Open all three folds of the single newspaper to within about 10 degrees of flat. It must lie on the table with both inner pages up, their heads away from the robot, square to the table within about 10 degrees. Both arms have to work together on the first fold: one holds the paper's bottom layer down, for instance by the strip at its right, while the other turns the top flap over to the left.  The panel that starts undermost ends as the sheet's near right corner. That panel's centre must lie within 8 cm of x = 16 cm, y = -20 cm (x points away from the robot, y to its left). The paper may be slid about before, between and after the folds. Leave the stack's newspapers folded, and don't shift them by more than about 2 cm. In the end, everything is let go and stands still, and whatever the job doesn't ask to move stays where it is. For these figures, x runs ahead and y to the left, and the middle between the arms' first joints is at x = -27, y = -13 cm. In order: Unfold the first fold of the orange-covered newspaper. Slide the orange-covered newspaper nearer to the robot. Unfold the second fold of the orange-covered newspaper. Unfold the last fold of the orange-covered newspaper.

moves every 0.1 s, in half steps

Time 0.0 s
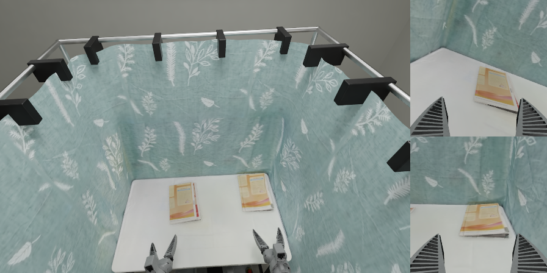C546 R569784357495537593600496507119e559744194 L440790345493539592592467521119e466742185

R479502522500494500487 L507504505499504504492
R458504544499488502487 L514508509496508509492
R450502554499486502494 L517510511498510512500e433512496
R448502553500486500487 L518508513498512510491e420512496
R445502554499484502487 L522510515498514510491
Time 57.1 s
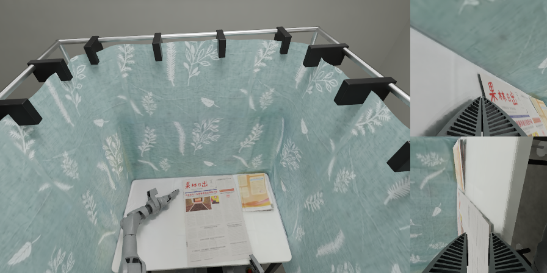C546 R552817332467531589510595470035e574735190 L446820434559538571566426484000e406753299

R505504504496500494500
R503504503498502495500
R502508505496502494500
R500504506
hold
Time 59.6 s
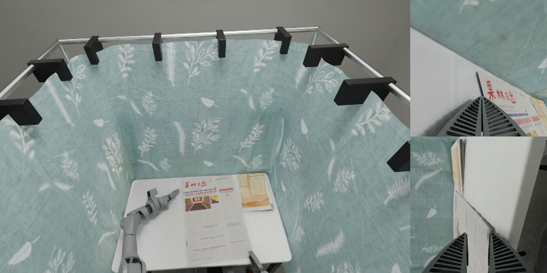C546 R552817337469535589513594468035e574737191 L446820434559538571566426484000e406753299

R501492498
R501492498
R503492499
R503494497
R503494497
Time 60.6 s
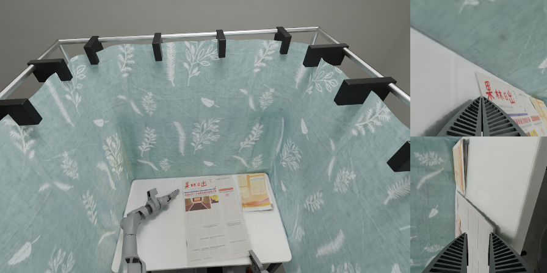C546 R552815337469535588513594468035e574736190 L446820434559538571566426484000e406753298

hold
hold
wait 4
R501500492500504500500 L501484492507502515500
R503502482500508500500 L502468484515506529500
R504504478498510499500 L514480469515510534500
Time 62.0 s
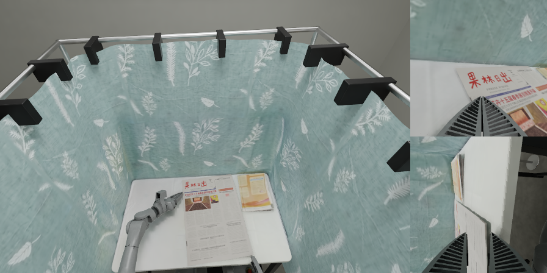C546 R554815329481535592508594466035e564727187 L454817425550548572586465464000e402759282

R506506485499508497500 L525520484513512528500
R505506493 L519530490510510523500
L508522497506504513500
L502510501
L499508502
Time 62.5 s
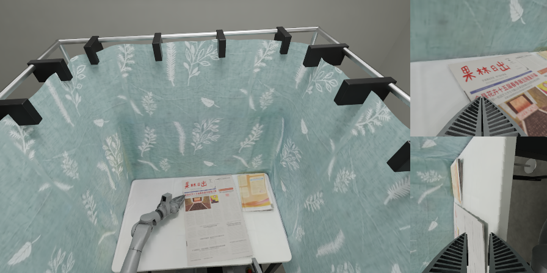C546 R555815328483535592508594466035e562726186 L457822423547550572588478458000e401760280

L502510501
L504508500
L504510500
L504508495
L504508489
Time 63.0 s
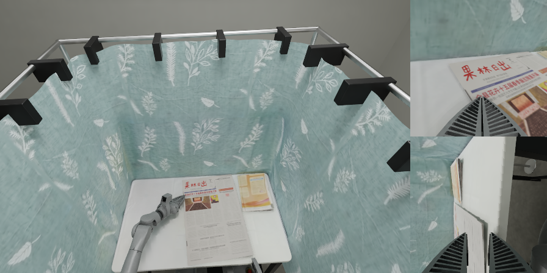C546 R555816327483535592508594466035e562726186 L457822423547550573588478458000e402760280

L505508481
L504508474
L501508479
L503508482
L503508482
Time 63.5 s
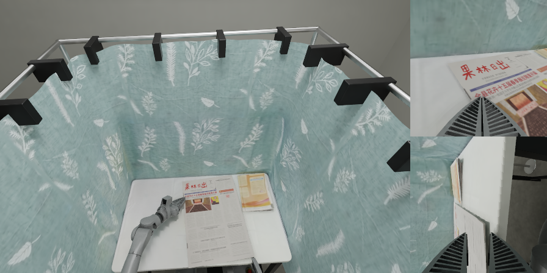C546 R555816327483535592508594466035e562726186 L457822419547550573588479458000e401761276

L503508482
L502508484
L501508485
L501508485
L502508484
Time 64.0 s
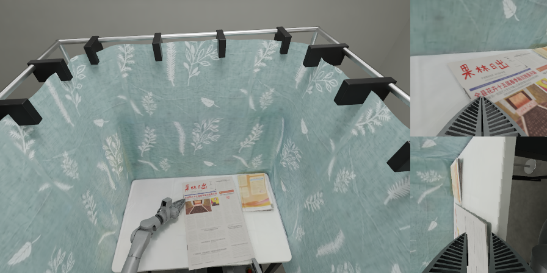C546 R555816327483535592508594466035e562726186 L457822416547550573588479458000e400761273

L503508486
L503508493
L502508494
L501508496
L501508496
L501508496
L501508496
L501508496
L501508496
R500502504501498496500 L501508496
R501506509503498493500 L501510496
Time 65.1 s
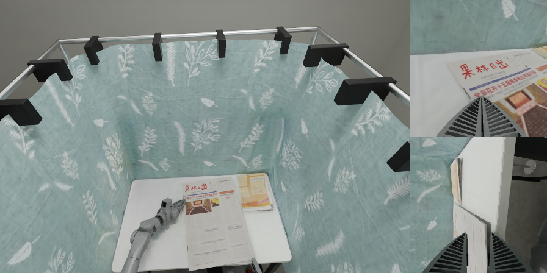C546 R555816327483536592510593466035e562726186 L458823415547550573588479458000e400761272

R503502510502498494500 L501510498
R501498513 L501510498
R501498515 L501512498
R501496513503500499500 L501512498
R501496513 L501512498
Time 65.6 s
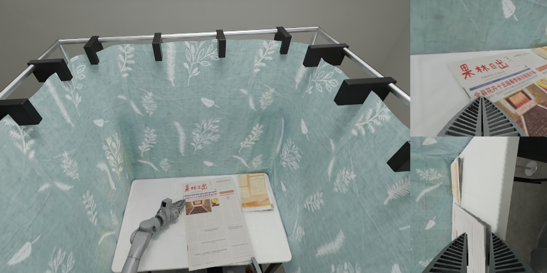C546 R555817329484536592512593466035e561728187 L458823415547549573588478457000e400761272

R501496513 L501510498
R500496511 L501510498
R501496509 L501512496
R500494506 L501512496
R500494504 L501510498
R500496504 L501512498
R500496504 L501512496
R500496504 L501510496
R501496503 L501510496
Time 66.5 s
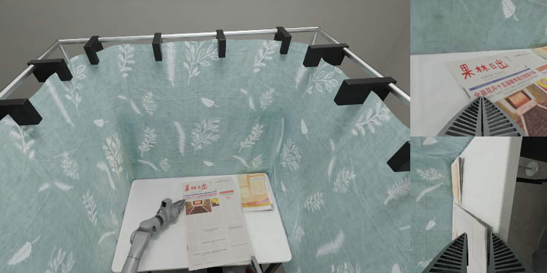C546 R555817330484535592512593466035e561729187 L458823415547549573588478457000e400761273

L501512496
L501512496
L501510496
R501498503 L501510496
R500498504 L501512496
R498498506 L501512496
R498500506 L501512496
R498502506 L501512496
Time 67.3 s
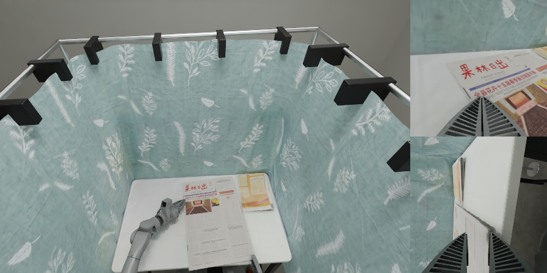C546 R555816332484535592512593467035e561730187 L458823415547549573588478457000e400761273

R498502506 L501512496
R498502506 L501510496
R497502503 L501510496
R497500503 L501512496
R500500500 L501512496
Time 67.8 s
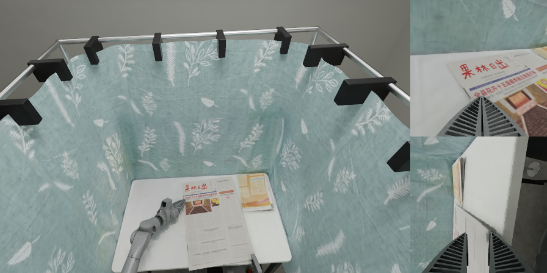C546 R555817333484535592512593467035e561730188 L458823415547549573588479457000e400761273

L501512496
L501512496
L501512496
L501512496
R496500500 L501512496
R495500502 L501512496
R493500502501500496500 L501512496
R490500503501500492500 L501510496
R492498503503500486500 L501512496
R492498503504500484500 L501512496
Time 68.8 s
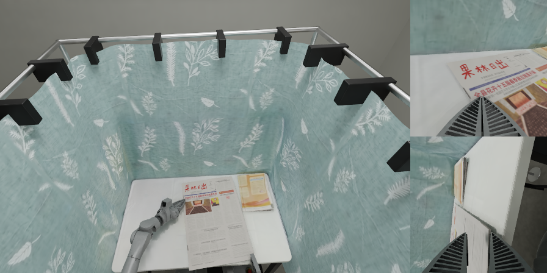C546 R554817333486535592520592467035e559730188 L457823416547549573588479458000e400761273

R493498502503500480500 L501512496
R493496502504500478500 L501512496
R491498501504502478500 L502512494
R492500499504502478500 L504512495
R497498501503502480500 L504512495
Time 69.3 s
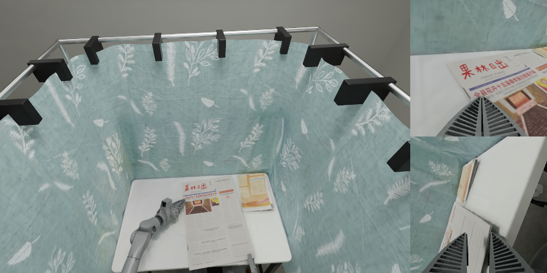C546 R552816333493534594538588471035e553729188 L457823416547549573588479458000e400761273

R499498502503502482500e497504501 L504512495
R499500502502502490500e506504500 L504512495
L504512495
L504512495
L502512494
L502512494
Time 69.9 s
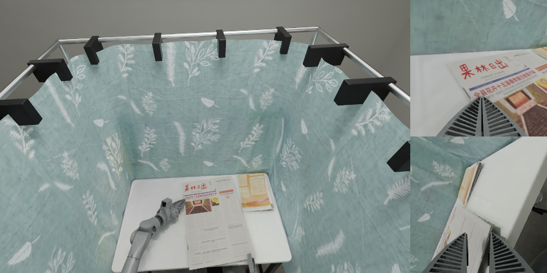C546 R552816333496534594543585471035e553729188 L457823416547549573588479458000e400761273

L504512495
L504512495
L502512494
R503498499498492512500 L502512494
R503496499496486526500 L504514495
R498492499494486532500 L504514495
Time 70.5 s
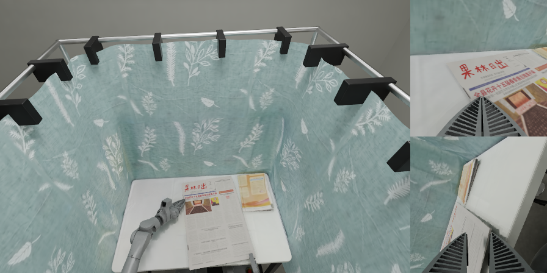C546 R553816334490534593536589471035e559730188 L457823416547549573588479458000e400761273

R494492498489488534500 L502512494
R494492498487492534500 L502512494
R494492500485494533500 L502514494
R490494498491496518500 L502514494
R484496496 L502512494
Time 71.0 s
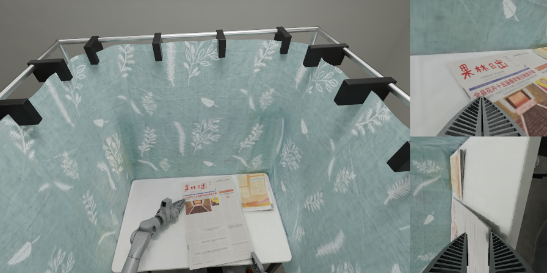C546 R554815334476539589514592464035e571731188 L457823416547549573588479458000e400761273

R482496497 L504512495
R485496499 L504514495
R487496500 L504514495
R487494500 L504514495
R485494501 L504512495
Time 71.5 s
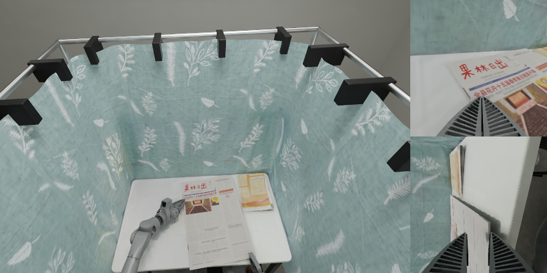C546 R551815334476539589514592464035e570731188 L457823416547549573588479458000e400761273

R483494500 L505514493
R485494501 L505514493
R486494503 L505514493
R489494502 L505514493
R492492503 L505514493
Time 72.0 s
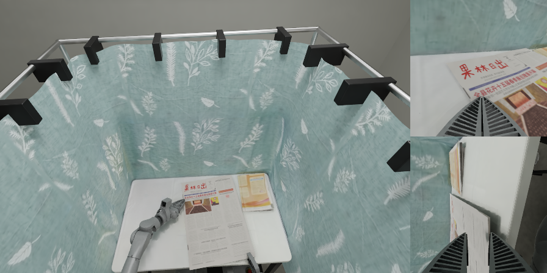C546 R549815334476539589514592463035e569730188 L457823416547549573588479458000e400761273

R495492502 L505514493
R495492502 L505512493
R495494502 L505512493
R495494502 L505514493
R495494502 L505514493
R495494502 L505512493
R500496483 L505512493
R505496463 L505514493
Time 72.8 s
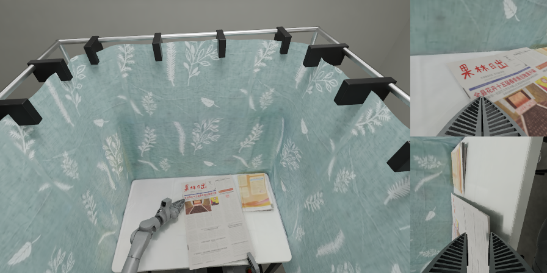C546 R549813332475538589514593465035e569729187 L457823416547549573588479458000e400761273

R518516451496498499513 L505514493
R529530451493498497513 L505512493
R525544467493498497531 L505512493
R520550480493496497526 L505514493
R516542491496498499513 L505514493
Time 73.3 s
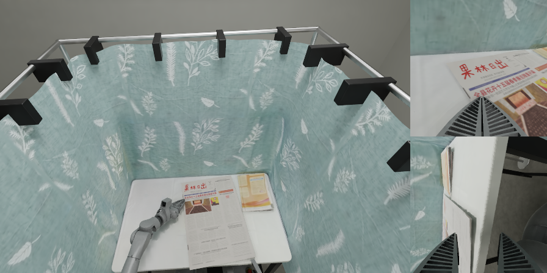C546 R555822324475543587517590460068e572726186 L457823416547549573588479458000e400761273

R511530493498498499500 L505512493
R507524498497498501508 L505512493
R506520502499498502508 L505514493
R503520503500500500505e493518506 L505514493
R503514503e490514505 L505512493
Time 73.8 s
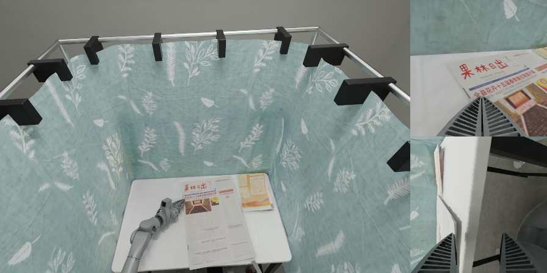C546 R557829324474544586518589459076e573731188 L457823416547549573588479458000e400761273

R502508505 L505512493
R499506508 L505514493
R499508508 L505512493
R500510506 L505512493
R500510506 L505514493
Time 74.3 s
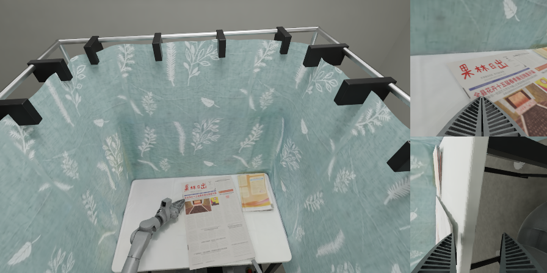C546 R557831326475544586518590459076e572734189 L457823416547549573588479458000e400761273

R499506504 L505514493
R497502501 L505512493
L505512493
L505514493
L505512493
L505512493
L505514493
